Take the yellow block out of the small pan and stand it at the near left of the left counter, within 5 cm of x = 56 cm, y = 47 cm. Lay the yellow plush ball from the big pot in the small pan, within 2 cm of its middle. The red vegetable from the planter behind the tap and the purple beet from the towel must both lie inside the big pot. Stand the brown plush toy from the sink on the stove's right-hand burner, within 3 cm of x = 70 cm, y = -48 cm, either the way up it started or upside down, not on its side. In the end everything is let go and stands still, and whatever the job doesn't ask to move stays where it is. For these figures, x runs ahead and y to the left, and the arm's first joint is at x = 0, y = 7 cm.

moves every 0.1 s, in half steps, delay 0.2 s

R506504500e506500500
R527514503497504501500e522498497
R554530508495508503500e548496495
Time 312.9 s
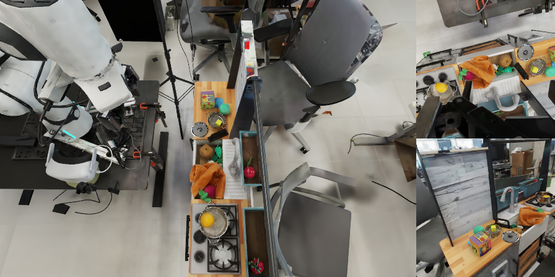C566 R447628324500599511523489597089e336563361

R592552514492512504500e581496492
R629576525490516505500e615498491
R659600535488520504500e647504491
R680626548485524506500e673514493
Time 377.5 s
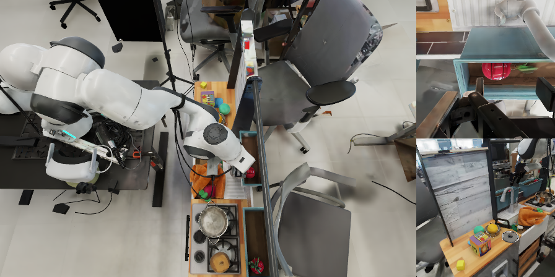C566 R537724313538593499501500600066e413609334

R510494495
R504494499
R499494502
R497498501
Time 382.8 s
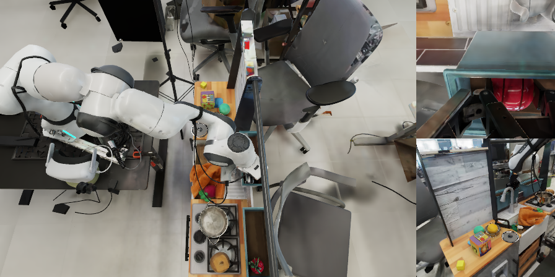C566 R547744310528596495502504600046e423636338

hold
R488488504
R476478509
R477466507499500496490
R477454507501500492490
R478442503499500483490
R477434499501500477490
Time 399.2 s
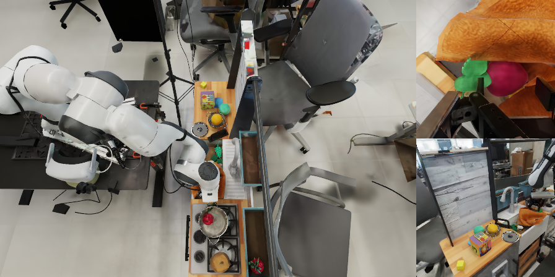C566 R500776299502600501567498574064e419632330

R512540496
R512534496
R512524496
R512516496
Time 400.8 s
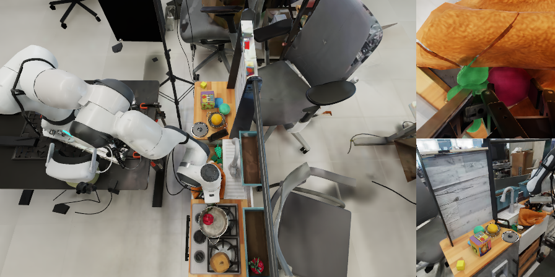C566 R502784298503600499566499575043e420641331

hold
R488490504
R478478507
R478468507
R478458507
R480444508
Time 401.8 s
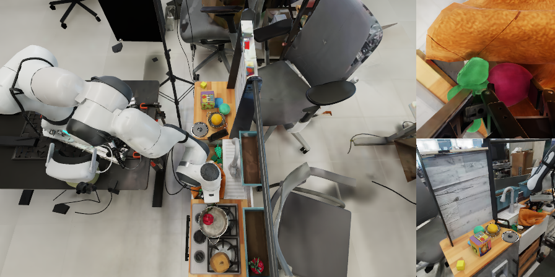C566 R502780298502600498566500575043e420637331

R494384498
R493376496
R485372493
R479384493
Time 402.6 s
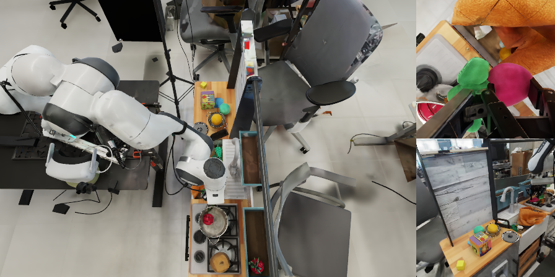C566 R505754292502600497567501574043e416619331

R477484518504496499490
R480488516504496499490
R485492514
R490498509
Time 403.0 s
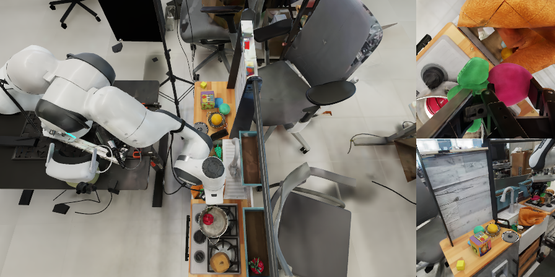C566 R503751292502600497567501574043e415615331

R496502505
R502504501
R504504499
R506504500
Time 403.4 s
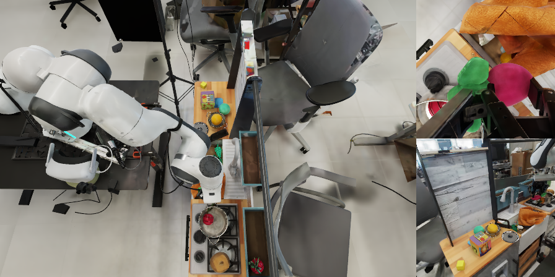C566 R501749294502600499566500575043e414613331

R506502500
R506502500
R504504499
R505504497
R505504497
R505504497
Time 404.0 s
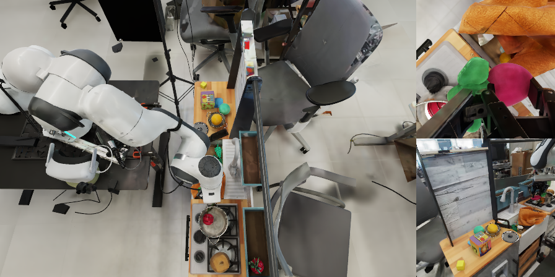C566 R501749294502600499566499575043e413613331

R505504497
R505504497
R505504497
R505504497
R505504497
R503502499
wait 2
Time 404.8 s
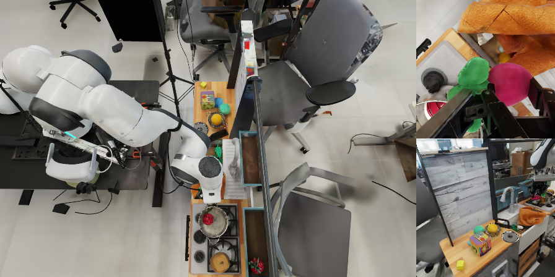C566 R502750294502600499566499575043e414613331

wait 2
R501486490500492500490
R502474482499486502490
R502458469497476501490
R499448460499470502490
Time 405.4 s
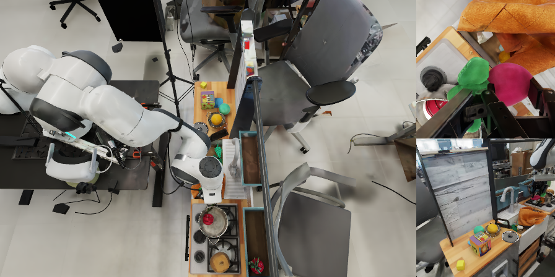C566 R502749293503600499565499576043e414613331

R495448447499462504490
R491450438499456504490
R492462432498452506490
R492474430498450506490
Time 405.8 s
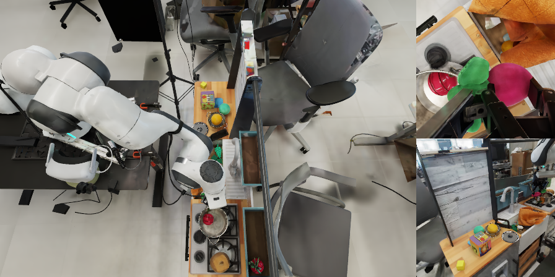C566 R505745287505600498553499585043e413613329

R497486429498450506490
R503500429498450506490
R507514429498448506490
R513524431498448506490
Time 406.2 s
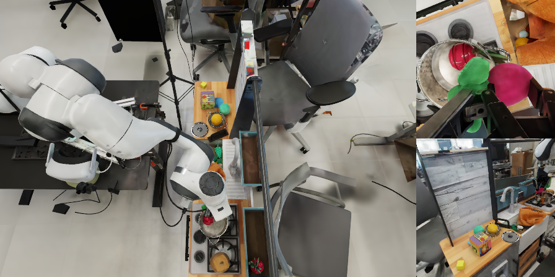C566 R504740277504600498530500595043e410615324

R519536432498450506490
R524546436498452506490
R525558445500456506490
R522562453500462506490
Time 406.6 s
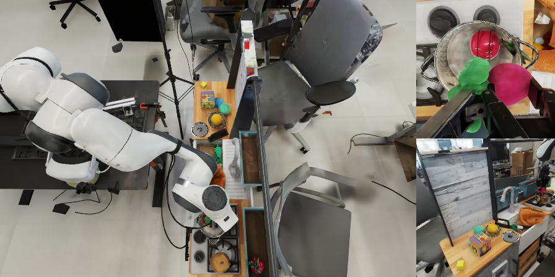C566 R505743268503600499505501600043e410623319

R519550464499472504490
R515546469497482501490
R508538475497490501490
R505532479499494504490
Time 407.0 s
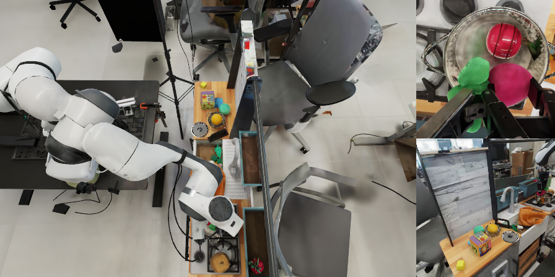C566 R508751264501600500486501599043e412636317

R502526482499496504490
R501522484
R501520485
R500518487
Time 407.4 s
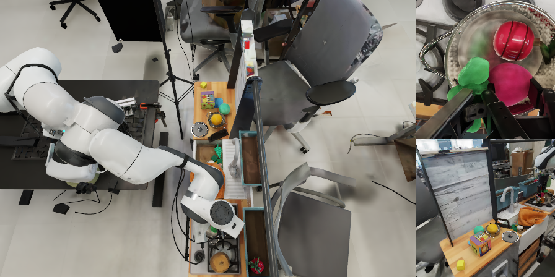C566 R509757262501600500483500598043e412645318

R499514489
R497512490
R497512490
R497508490
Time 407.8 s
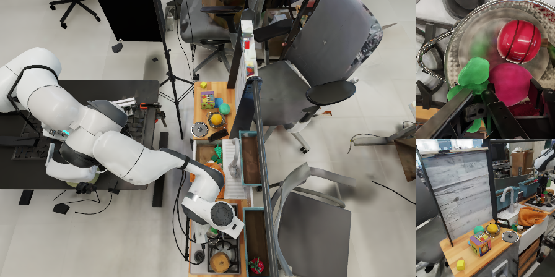C566 R510760261502600500482500598043e413650318

R495502490
R494498492497500503514
R494496492497500503514
R494496492497500503514
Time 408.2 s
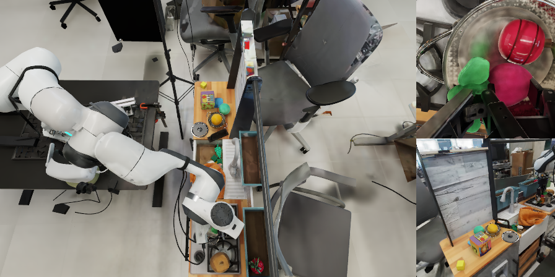C566 R510761261502600500482500598043e413652318

R494496492497500503508
R494496494
R495498496
R496500499
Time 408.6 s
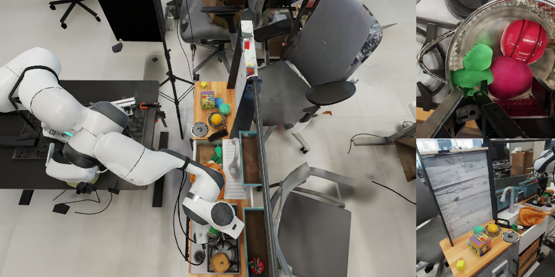C566 R510761261501600499481501598057e413652318

hold
hold
hold
hold
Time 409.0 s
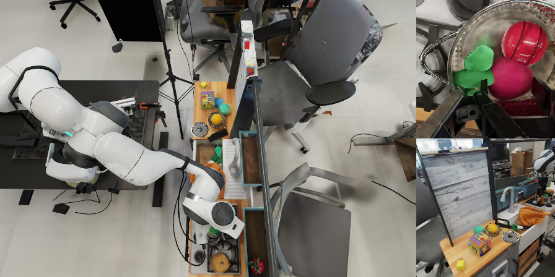C566 R509761260500600499481501598057e413652318

hold
hold
hold
hold
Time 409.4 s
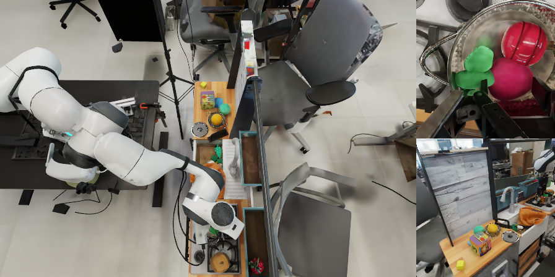C566 R509761260500600499482501598057e412652318

R497492503
R492486506
R492476506
R492466506
R492456506
R490448505
R490440505
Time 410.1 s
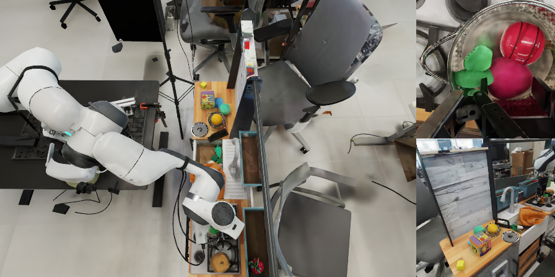C566 R509759260500600499483501598057e412650318

R487432506
R484410505
R479390506
R472392507
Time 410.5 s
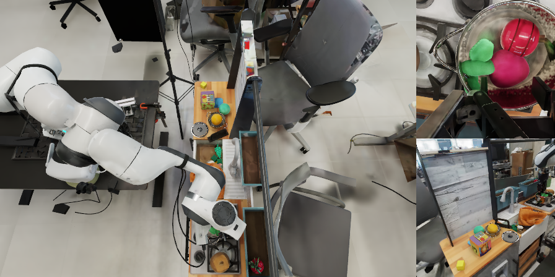C566 R510752260501600498483502598057e412644317

R465400511
R461434516
R462462519504498506500
R466484518503500505500
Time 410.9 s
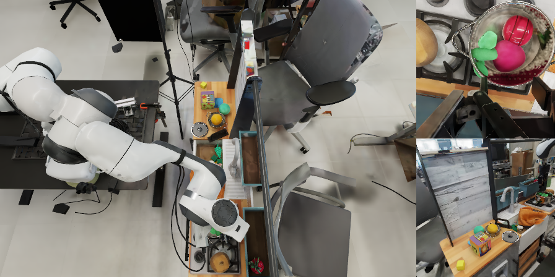C566 R511738258502600497482503598057e411633317

R471494516
R477496513
R480492510
R482492509
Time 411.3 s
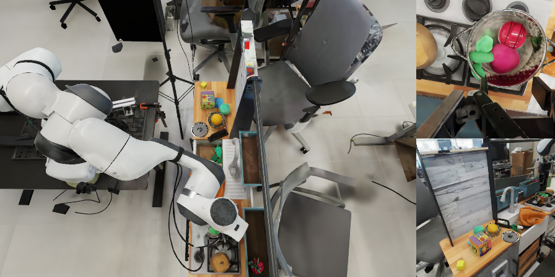C566 R508736259501600498482502598057e410628316

R483500511
R485512512
R489520513
R493520508
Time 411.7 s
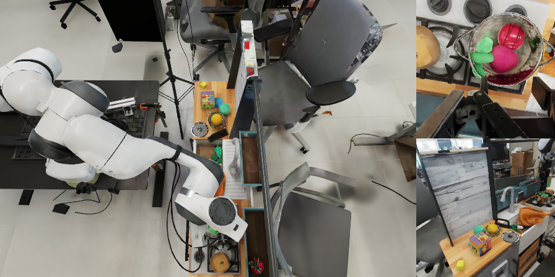C566 R507732259501600498482502598057e409625316

R499512504
R503504499
R505498497
R507498498
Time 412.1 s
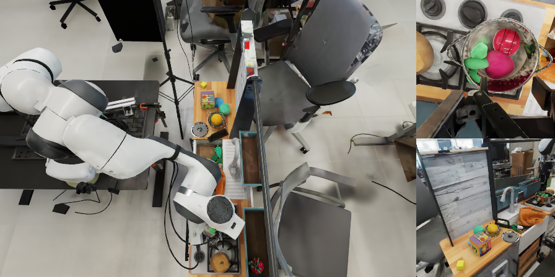C566 R505735261500600498482502598057e409624316

R507498498
R507498498
R507498498
R505498497
R505500497
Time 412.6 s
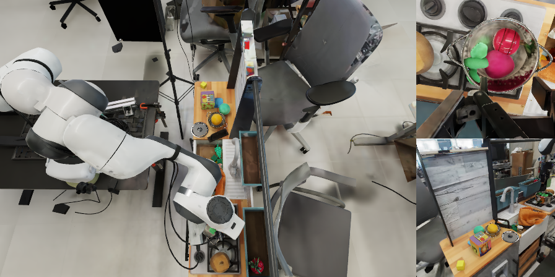C566 R505735261500600499482501598057e409624316

hold
hold
R500504500
R500504500
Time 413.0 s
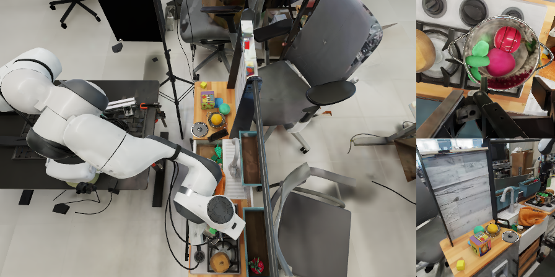C566 R506734261501600498482502598057e409624317

R500506500
R500506500
R500504500
hold
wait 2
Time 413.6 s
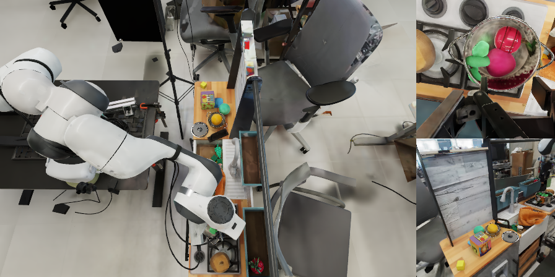C566 R506735260500600498483502598057e409625317

hold
hold
hold
hold
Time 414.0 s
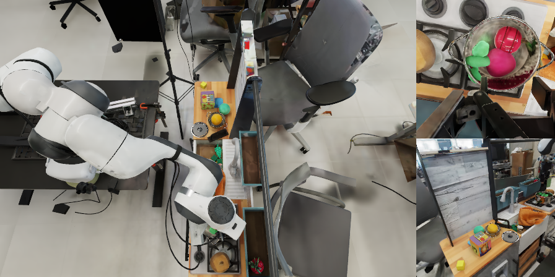C566 R506735260500600498483502598057e409625317

hold
hold
hold
hold
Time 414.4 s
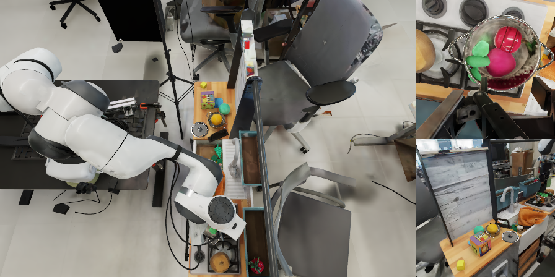C566 R506735260500600498483502598057e409625317

done
